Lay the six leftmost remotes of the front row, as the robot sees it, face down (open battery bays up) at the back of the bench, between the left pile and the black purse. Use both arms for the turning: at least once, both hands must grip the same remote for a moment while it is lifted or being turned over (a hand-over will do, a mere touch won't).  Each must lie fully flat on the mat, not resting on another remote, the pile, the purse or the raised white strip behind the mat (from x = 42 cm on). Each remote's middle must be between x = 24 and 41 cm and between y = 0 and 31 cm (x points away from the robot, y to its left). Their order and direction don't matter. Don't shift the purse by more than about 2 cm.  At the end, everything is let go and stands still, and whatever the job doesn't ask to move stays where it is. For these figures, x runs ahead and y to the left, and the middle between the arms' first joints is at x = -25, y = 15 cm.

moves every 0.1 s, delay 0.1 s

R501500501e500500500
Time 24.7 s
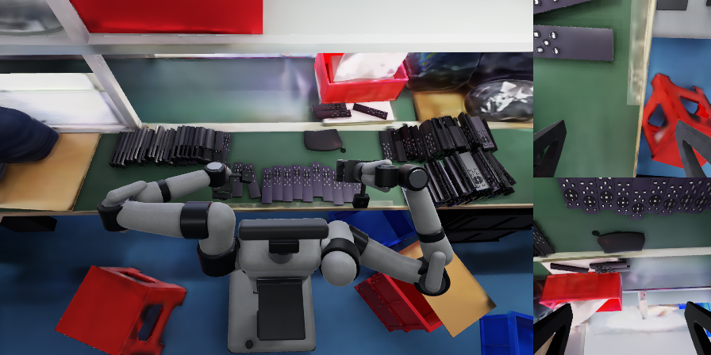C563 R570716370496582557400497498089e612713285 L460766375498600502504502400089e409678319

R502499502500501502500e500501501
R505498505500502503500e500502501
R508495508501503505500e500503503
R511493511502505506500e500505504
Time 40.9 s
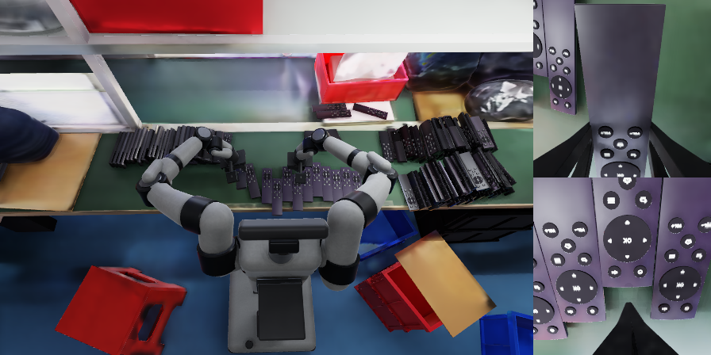C563 R535788408499600500400499503004e585697351 L476777400533594492406532488041e422694342

R500477495497507513540 L512482499494493483490
R498475496498509516535 L514482499494494482490
R498474495498509517522 L514482500493494482490
R497475494497509517510 L515483501493493483490
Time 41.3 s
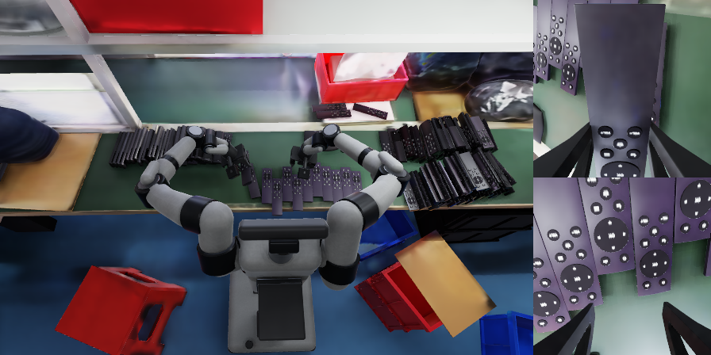C563 R535777406478597497404478515062e592692347 L482768400558581488419554475041e421696341

R497476493497510517500 L518483501494493482490
R495477491497509517500 L521482500494494481490
R496477490497509517500 L520484500494494482490
R496478491496510518500 L521485500494494482490
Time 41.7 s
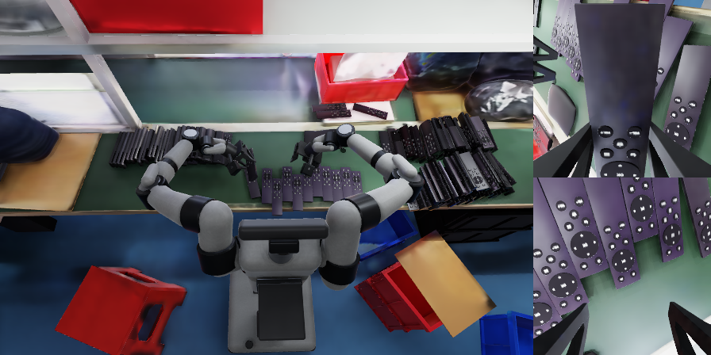C563 R533767404455589498414457527063e598688341 L489761400576563488437569463041e421699341

R495480489496510518500 L522485501494494482490
R494481488496510517500 L522486501494494482490
R493481487496510517500 L522487501494494482490
R493481487496510517500 L522487500493494481490
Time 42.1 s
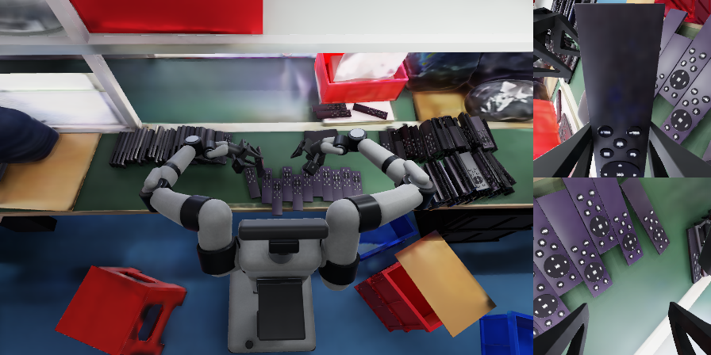C563 R531757401434575502431439539063e603686335 L498756401590542491459578453041e422704340

R492484485496510517500 L524488500493494481490
R490485484495510517500 L524489500494494481490
R488485485495510517500 L522491501494493482490
R487485485496510517500 L520493501494493482490
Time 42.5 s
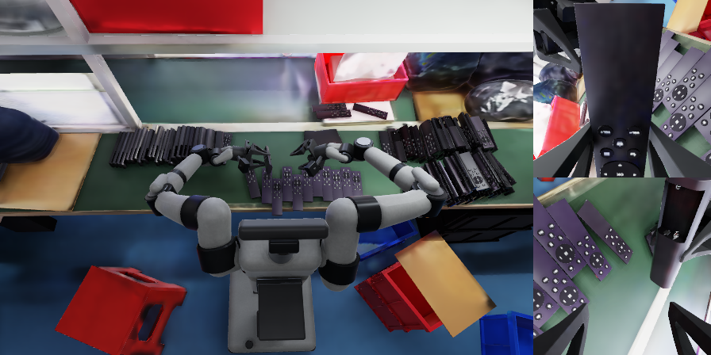C563 R527749396418557509454426550063e607684329 L506753401598518496483581443041e424711340

R492493490497506510500 L513495501496496488490
R491497491496505509500 L508496500497498491490
R488495493496506511500 L504496501498498493490
R487496491496506511500 L504496502498497492490
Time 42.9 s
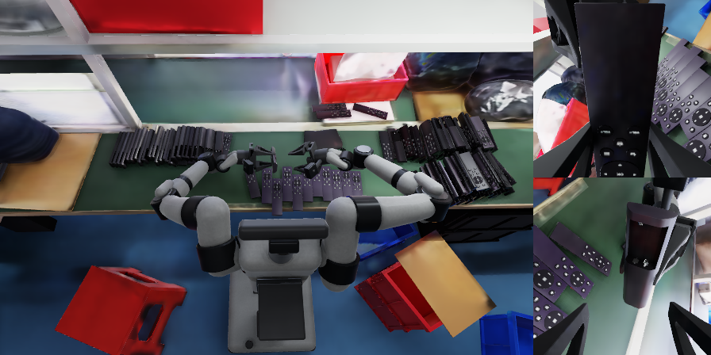C563 R524745393412546514468422554063e608683326 L510751401600506500495580440041e426716339

R492500493497504506500 L502499501498498495490
R493501497497504506500 L501499501499499497490
R492501498497505508500 L499498502
R490503497497504508500 L499498502
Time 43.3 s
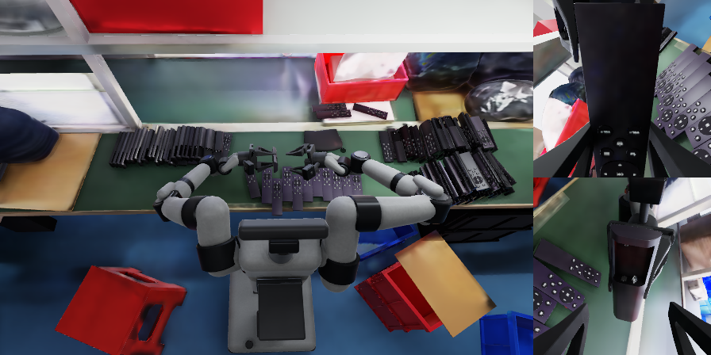C563 R521743392409536519481420557063e609685325 L511751401600501501500579438041e427718339

R490503495497503507500 L500497502
R491502497497503506500 L500497501
R493502497497502504500 L500498501
R493502498497504506500
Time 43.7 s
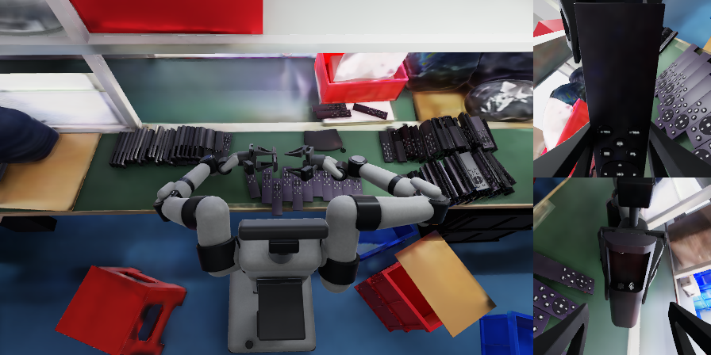C563 R519743392407530521488420559063e609688325 L511751401600500501501579438041e427719339

R491502498497505510500
R492504496497504508500
R495505496497501503500
R498503498
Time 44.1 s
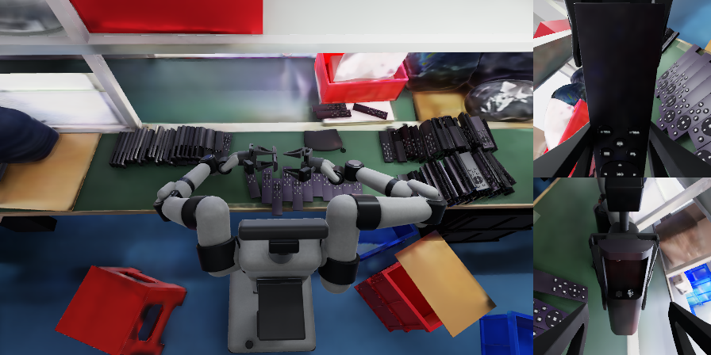C563 R517743392406522525498421561063e609690326 L511751401600500501501579438041e427719339

R498502498
R498502498
R498502499
R498502499
R499502498
R499502498
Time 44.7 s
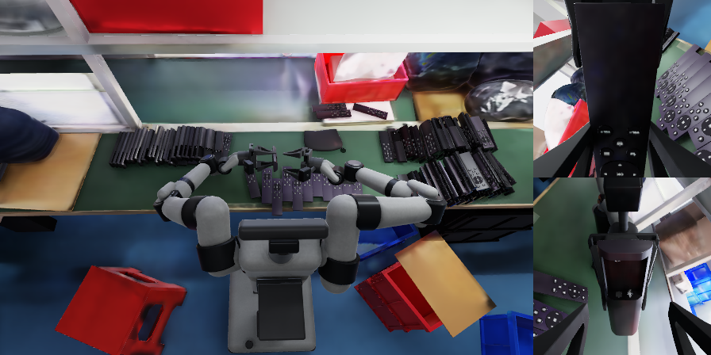C563 R517743392406522525498421561063e609690326 L511751401600500502501579438041e427719339

R499501498
hold
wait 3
R491502502
R481504504
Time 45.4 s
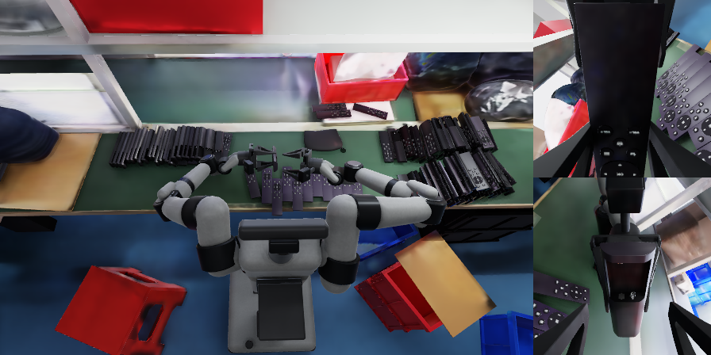C563 R516744392406523526498421562063e608691327 L511751401600500502501579438041e427719339

R476503503
R478502502
R486501502
R491501501
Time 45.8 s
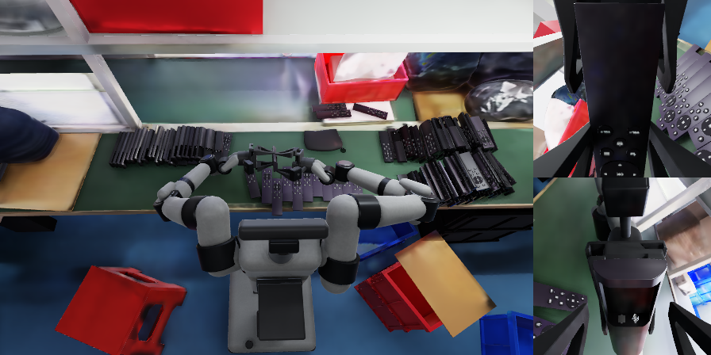C563 R508745393406522525498422562063e606694329 L511751401600500502501579438041e427719339

R496501500501500500469
R498501500501500500469
R499500500501500500481
R499499500501500500492
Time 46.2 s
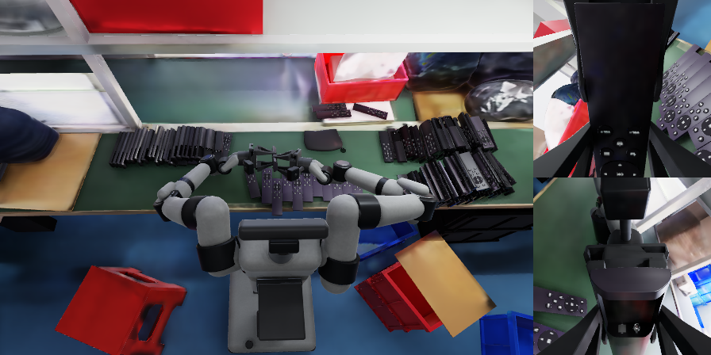C563 R507745393406522525499422562041e606695330 L511751401600500502501579438041e427719339

R499499500501500500492
R499499500501500500492
R499500499
R499500499
R500500499 L500500499500500500518
R500499500 L500500500500500500518
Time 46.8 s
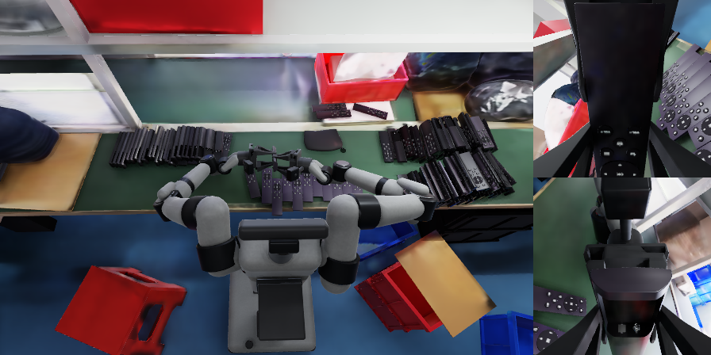C563 R507745393406522526498421562041e606695330 L511751401600500502501579438044e427719339

R500499500 L500501500500500501514
hold
hold
hold
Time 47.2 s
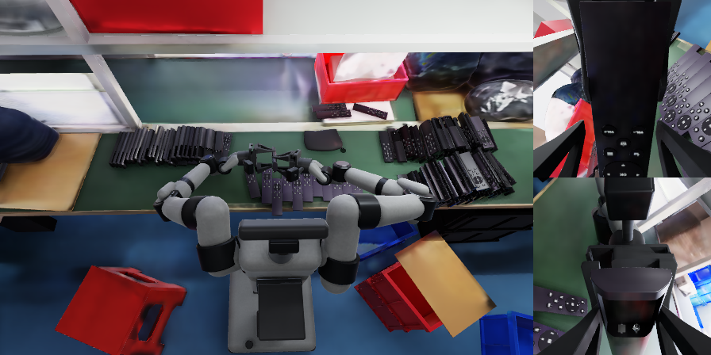C563 R507746393406522525498421562041e606695330 L511751401600500502501579438058e426718339

hold
R504499501 L498500500
R507499500 L496500500
R514504506501498496490 L490501500501500504500
R520508513503497491490 L485503500502501508500
R520513520505496485490 L482504499503503512500
R515512520507494483490 L484504499503504515500
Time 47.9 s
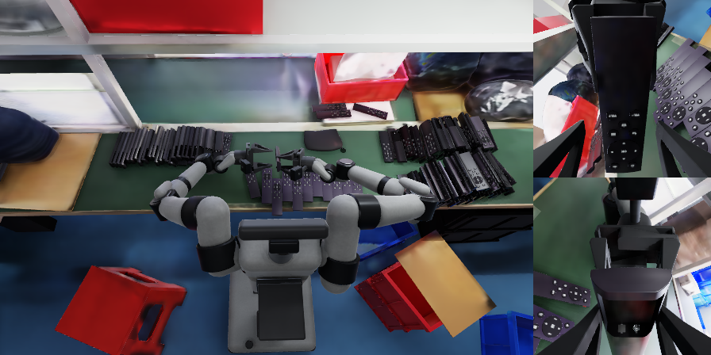C563 R513749396408530523489420559041e606694331 L506752401600509501494580440058e424714339

R512513521507493482490 L485505499504504516500
R510514521506493482490 L485505500504504516500
R509514521506493482490 L485508500504503516500
R508514521507493482490 L485510498503504516500
